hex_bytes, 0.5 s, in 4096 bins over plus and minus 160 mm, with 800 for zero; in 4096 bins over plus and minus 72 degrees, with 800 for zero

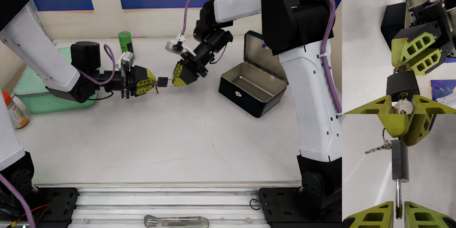R 5 393 486, -71 57 -41, -28 30 91, 7. L -65 378 474, 96 20 19, 22 -97 -13, 16. Camera 477, -2 74 67, 100 3 0

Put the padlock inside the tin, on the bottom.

8857E983080C8207E7FFF7E58028177FA7F37D8FFF
